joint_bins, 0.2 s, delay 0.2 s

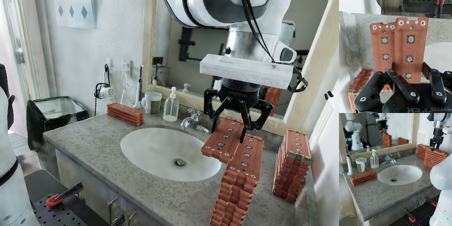R joints -21 -15 -20 -134 -5 121 -40, 351 -316 211, 3 -1 -100, -2 100 -1, 61. Camera -44 -374 401, 81 45 -38, 52 -85 11

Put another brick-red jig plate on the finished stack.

127 130 128 127 129 131 126 60
